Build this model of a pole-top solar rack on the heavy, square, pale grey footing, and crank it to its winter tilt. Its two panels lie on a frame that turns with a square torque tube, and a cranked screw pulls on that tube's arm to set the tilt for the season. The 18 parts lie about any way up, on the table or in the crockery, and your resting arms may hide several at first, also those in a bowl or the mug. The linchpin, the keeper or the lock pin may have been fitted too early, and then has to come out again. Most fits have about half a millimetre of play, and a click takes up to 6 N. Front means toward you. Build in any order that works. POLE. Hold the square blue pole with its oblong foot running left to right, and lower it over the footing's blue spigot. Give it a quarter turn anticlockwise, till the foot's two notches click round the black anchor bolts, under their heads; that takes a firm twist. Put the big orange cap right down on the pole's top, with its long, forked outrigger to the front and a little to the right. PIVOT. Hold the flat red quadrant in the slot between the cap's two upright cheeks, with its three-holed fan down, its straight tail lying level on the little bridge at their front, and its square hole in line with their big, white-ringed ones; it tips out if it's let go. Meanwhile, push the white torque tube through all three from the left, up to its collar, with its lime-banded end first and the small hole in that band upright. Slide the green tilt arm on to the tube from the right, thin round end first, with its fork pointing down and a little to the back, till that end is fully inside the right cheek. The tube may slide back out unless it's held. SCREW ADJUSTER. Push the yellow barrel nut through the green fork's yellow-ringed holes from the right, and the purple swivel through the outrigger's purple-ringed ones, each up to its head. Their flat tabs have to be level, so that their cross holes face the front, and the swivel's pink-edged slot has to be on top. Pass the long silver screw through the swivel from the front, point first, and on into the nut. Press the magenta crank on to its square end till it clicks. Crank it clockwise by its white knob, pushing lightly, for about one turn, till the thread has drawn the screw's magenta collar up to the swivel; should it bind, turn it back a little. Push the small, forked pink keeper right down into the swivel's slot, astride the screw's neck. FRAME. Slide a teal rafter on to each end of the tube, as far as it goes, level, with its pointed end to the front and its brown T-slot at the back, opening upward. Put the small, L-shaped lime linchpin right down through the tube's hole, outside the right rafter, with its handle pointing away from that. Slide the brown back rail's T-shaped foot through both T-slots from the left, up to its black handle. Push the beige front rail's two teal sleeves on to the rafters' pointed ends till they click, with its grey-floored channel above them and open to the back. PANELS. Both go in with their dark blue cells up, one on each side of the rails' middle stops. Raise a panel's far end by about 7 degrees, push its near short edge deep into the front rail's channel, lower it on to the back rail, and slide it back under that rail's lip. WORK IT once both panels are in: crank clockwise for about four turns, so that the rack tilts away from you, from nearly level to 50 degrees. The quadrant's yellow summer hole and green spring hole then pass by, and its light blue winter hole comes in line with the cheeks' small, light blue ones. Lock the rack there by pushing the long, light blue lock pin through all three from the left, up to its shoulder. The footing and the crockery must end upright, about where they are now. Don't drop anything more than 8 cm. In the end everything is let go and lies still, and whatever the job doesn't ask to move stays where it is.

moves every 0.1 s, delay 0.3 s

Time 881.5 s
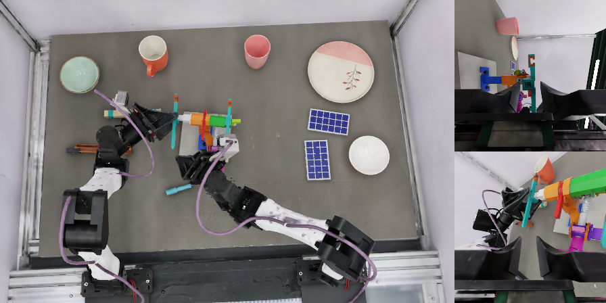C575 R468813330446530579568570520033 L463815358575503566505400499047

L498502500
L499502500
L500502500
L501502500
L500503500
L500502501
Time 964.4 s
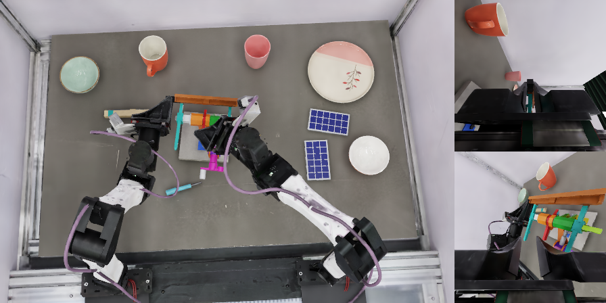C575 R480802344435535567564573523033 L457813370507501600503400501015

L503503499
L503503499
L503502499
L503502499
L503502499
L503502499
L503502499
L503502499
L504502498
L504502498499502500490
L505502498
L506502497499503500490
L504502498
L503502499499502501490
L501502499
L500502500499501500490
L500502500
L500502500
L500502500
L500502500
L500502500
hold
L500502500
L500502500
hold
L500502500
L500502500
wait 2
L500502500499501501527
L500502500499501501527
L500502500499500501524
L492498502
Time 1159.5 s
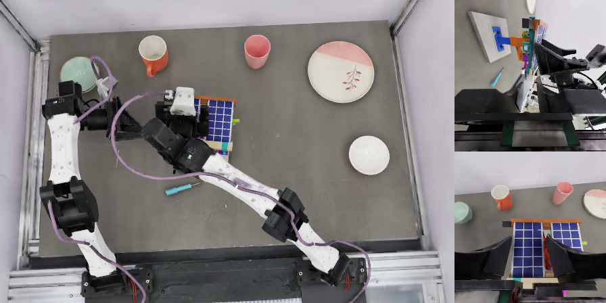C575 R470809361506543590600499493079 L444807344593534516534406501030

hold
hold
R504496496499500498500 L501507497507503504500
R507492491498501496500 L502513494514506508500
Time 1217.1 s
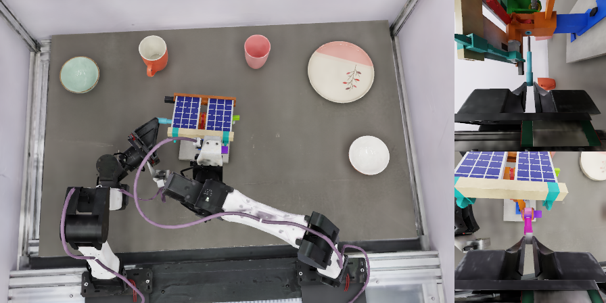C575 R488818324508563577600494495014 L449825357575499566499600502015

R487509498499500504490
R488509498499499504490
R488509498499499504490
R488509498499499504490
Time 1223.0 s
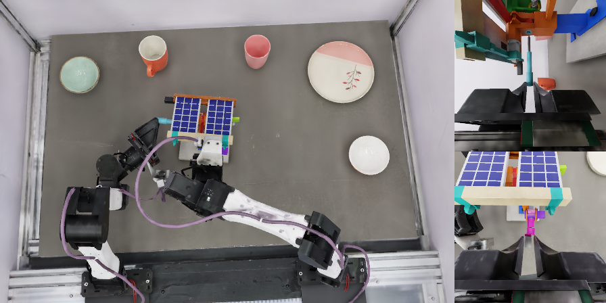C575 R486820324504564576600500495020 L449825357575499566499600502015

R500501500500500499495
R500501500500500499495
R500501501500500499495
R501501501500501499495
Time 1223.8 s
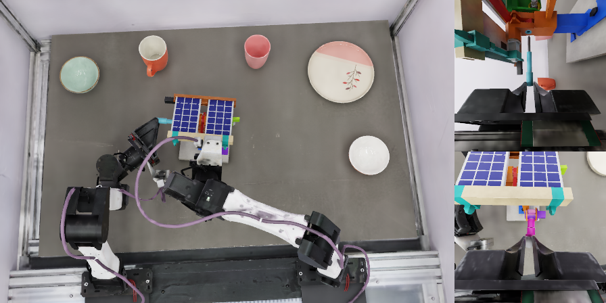C575 R486820324504564576600500495014 L449825357575499566499600502015

R504500500
R508500501
R511500500
R514501500
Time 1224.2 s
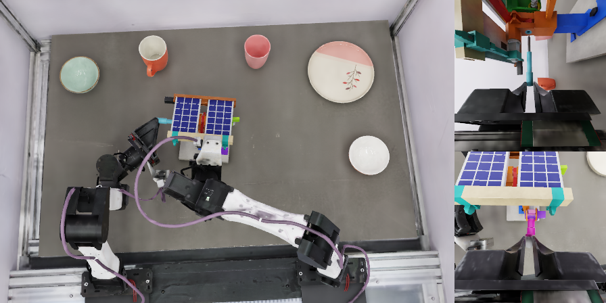C575 R486820324505564576600499495015 L449825357575499566499600502015

R516503500
R517505500
R518507500500500500500
R519510499
R518510500
R518512500498500496500
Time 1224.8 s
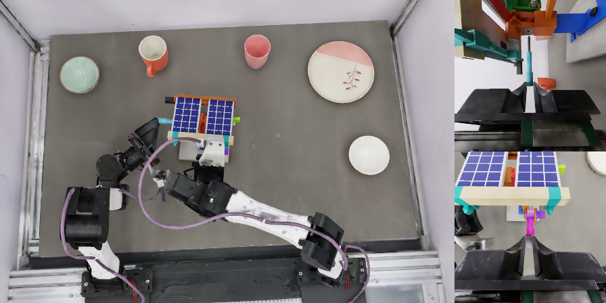C575 R487820324503564577600502494015 L449825357575499566499600502015

R518514499497500494500
R519517498497500494500
R520518498497500493500
R519518498497500493500
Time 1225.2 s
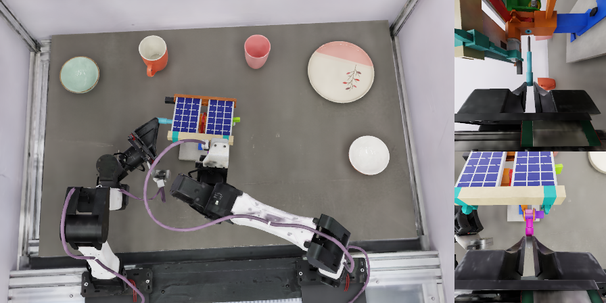C575 R488820324501562578600506495015 L449825357575499566499600502015

R518517499496500492500
R518517499496500492500
R519517498496500491500
R519517498496500492500
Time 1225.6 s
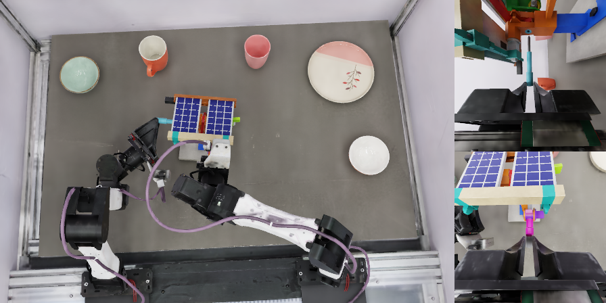C575 R488820324500562579600507495015 L449825357575499566499600502015

R518517499496500492500
R518517499496500492500
R517516499496500491500
R517516499496500491500
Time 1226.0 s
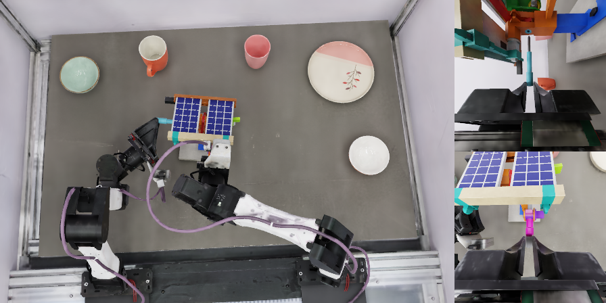C575 R488820324499562579600508495015 L449825357575499566499600502015

R517517499496500491500
R517517499496500491500
R517516499496500492500
R517516499496501492500
R517516499496501492500
R517516499496501492500
R500500500500500500500
hold
hold
R502501500
hold
R501500500
R500500500500500500500
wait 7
R500500500500500500514
R500500500500500500512
R500500500500500500508
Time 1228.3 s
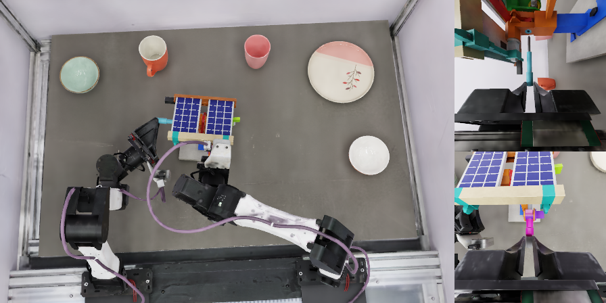C575 R488820324499561579600508495015 L449825357575499566499600502015

R496497500
R495494500501500503500
R495494500501500503500
R494495499
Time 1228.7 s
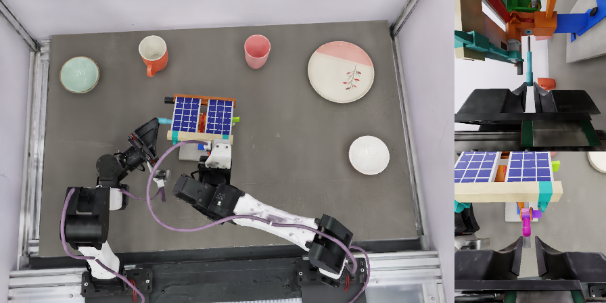C575 R490822324501562578600505495027 L449825357575499566499600502015

R493497497501499501500
R493497497
R493498497500499500500
R493499497500499499500
R493499496500499498500
R492498495
R492497495501499499500
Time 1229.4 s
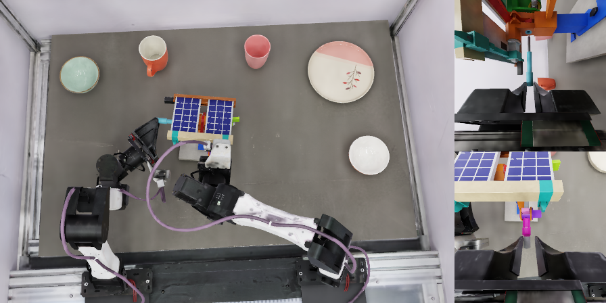C575 R490823324502563578600503495026 L449825357575499566499600502015

R493496496501500499500
R493496496501500499500
R494495498
R495495498
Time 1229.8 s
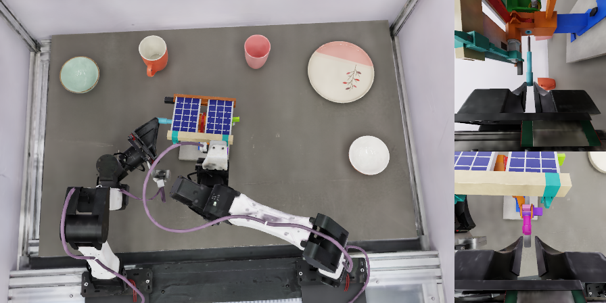C575 R489824323503564577600500496026 L449825357575499566499600502015

R495494499
R495493499
R494493499502501502500
R494493500502501502500
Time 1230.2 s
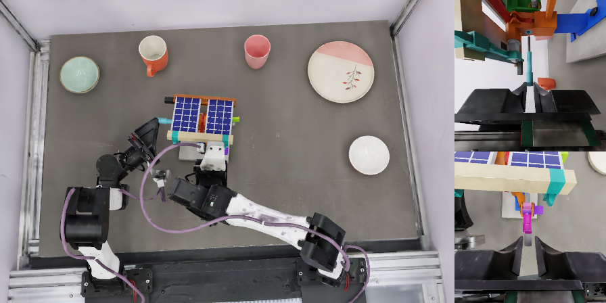C575 R489825322504564576600497497026 L449825357575499566499600502015

R494494500
R497497500
hold
hold
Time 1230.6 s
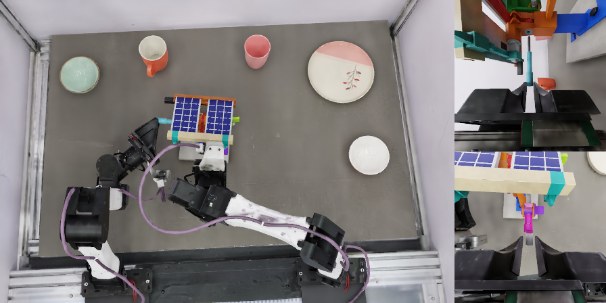C575 R488823322504564577600498497026 L449825357575499566499600502015

hold
R500500500500500500495
R500500500500500500495
R500500500500500500495
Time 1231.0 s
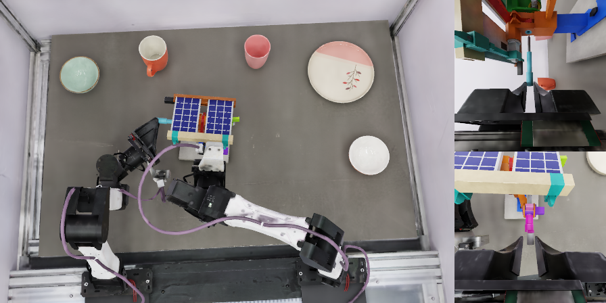C575 R488823322504563578600499496026 L449825357575499566499600502015

R500500500500500500495
R500500500500500500495
R500500500500500500495
R499500500500500501495
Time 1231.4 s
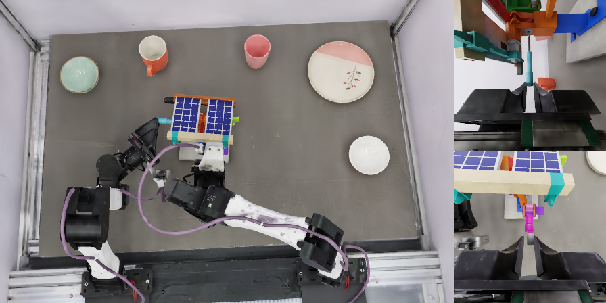C575 R488823322504563578600499496020 L449825357575499566499600502015

R499500500500500501495
R499499500500500501495
R499500500500500500495
R499500500500500500495
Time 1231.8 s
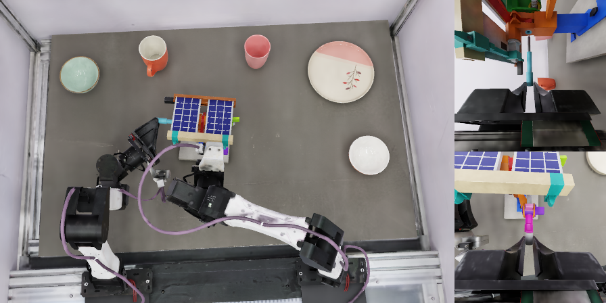C575 R488823322504563578600499496015 L449825357575499566499600502015

R500500500500500500509
hold
hold
hold
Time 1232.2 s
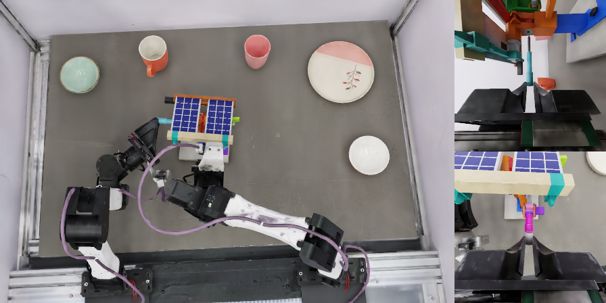C575 R488823322504563578600499496014 L449825357575499566499600502015

R504499501
R508498503
R511499503500500501500
R514500503
R515502501
R515504501
R515506501
R514508501
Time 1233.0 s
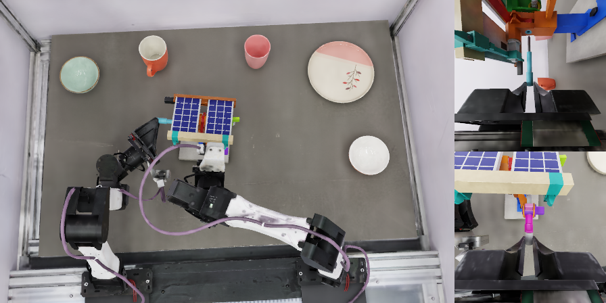C575 R489823322503563578600500495015 L449825357575499566499600502015

R513508501
R512509501
R512511501
R513513501498499497500
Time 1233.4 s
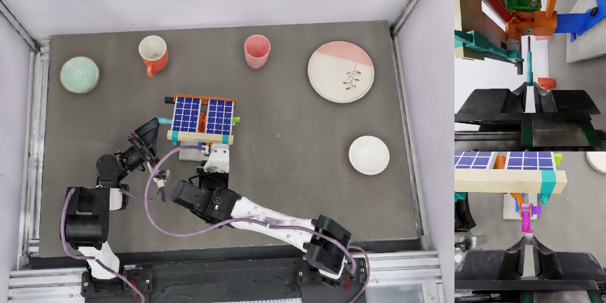C575 R490824322502562578600502495015 L449825357575499566499600502015

R512513501498499498500
R509511501
R507508501
R504504501
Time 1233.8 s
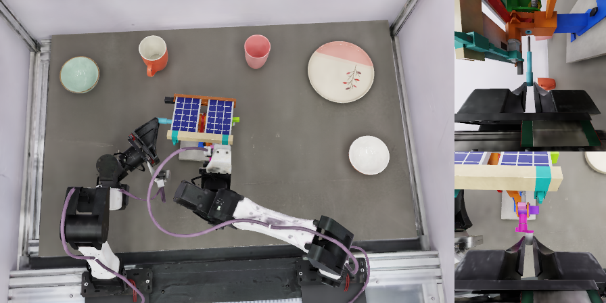C575 R492825322503562579600501495015 L449825357575499566499600502015

R504503501
R504503501
R503502501
hold
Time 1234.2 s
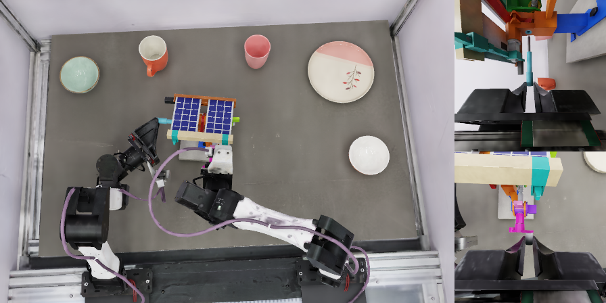C575 R493827322504562578600499495015 L449825357575499566499600502015

hold
hold
hold
hold
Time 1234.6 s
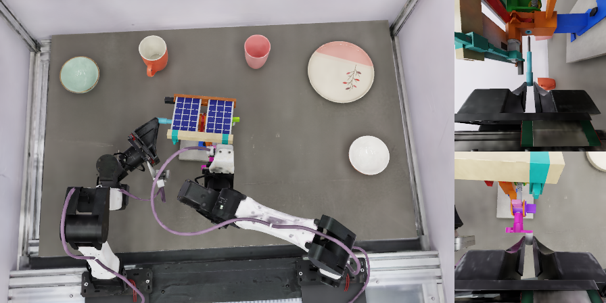C575 R494828322503563577600499497015 L449825357575499566499600502015

hold
R500504501
R499508502501501501500
R498512502
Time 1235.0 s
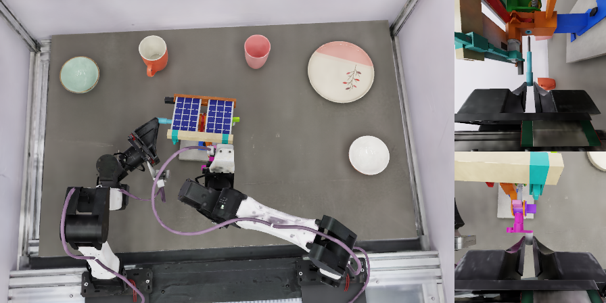C575 R494827322503563577600500497015 L449825357575499566499600502015

R497514503
R494513502
R492512501501500500500
R491512501
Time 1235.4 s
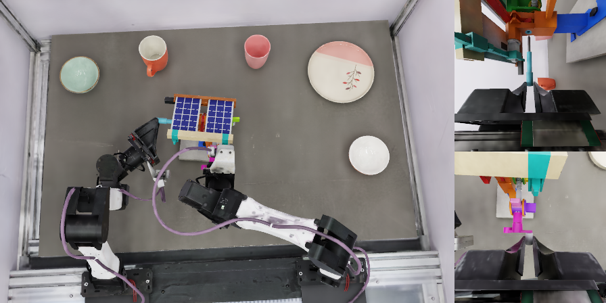C575 R494830322503563577600500497015 L449825357575499566499600502015

R491512500
R489513501
R487514502500500499500
R486515502
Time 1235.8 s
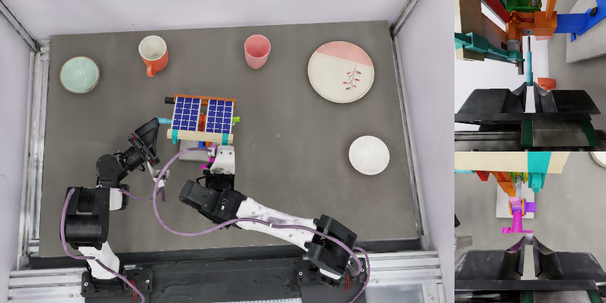C575 R494830322502563578600501497015 L449825357575499566499600502015

R487512502
R488507502
R490504502
R491504502
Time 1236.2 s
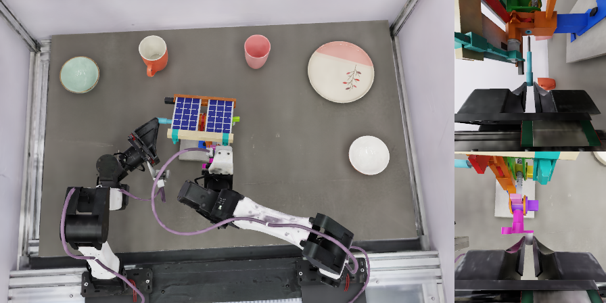C575 R493833322503564577600499497015 L449825357575499566499600502015

R491504502
R491504502
R492503502
R494501502
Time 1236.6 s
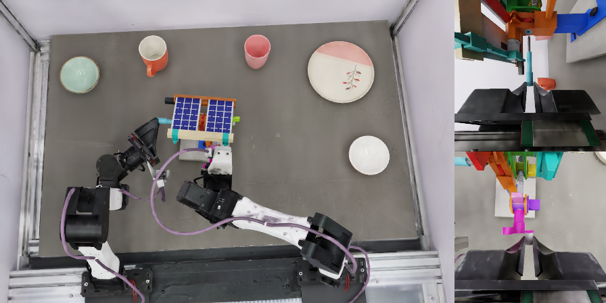C575 R493834322503564577600499497015 L449825357575499566499600502015

R497499502
R499497501
R500497501
R500497501
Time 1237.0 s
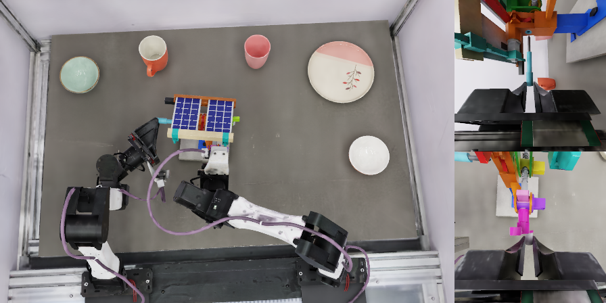C575 R491835322503564577600499497015 L449825357575499566499600502015

R501497501
R501498501
R501498501
R501498501
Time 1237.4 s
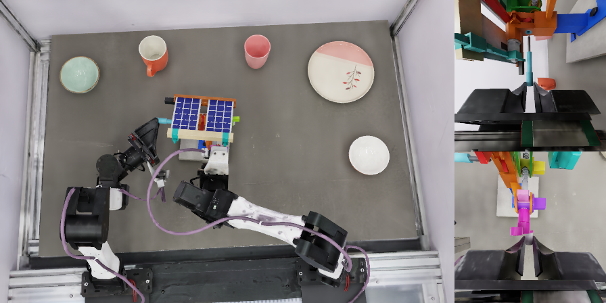C575 R490835322503564577600500497015 L449825357575499566499600502015

R501498501
R501498501
R497499501
R493500501501501499500
R489500502
R487501502
R490499501
R493498501
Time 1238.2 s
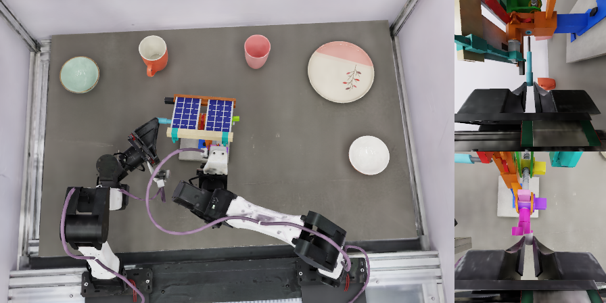C575 R489835322503564577600499496015 L449825357575499566499600502015

R496497501
R497496501499500497500
R497495501499500497500
R496493501
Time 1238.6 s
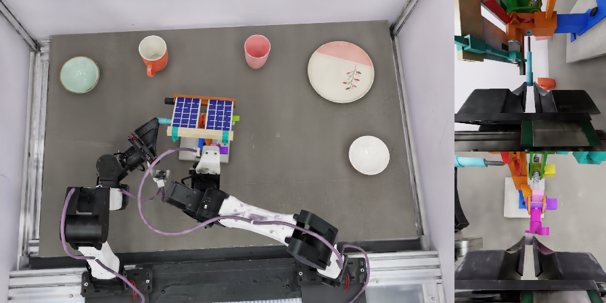C575 R484834323502563578600501496015 L449825357575499566499600502015

R499497500
hold
R503503499
R503504499
